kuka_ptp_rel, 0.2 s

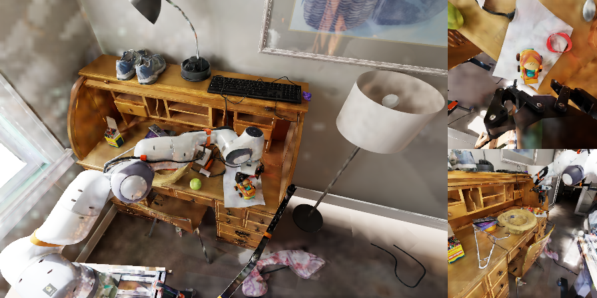R joints -27 62 -41 -61 36 112 85, 487 -603 118, -4 -2 -100, 50 -87 0, 84. Camera -104 -503 1028, 66 3 -75, 5 -100 0

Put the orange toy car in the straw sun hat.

PTP_REL {A1 0.27, A2 0.18, A3 -0.41, A4 0.04, A5 0.17, A6 -0.04, A7 0.14}
GRIP(84.4)
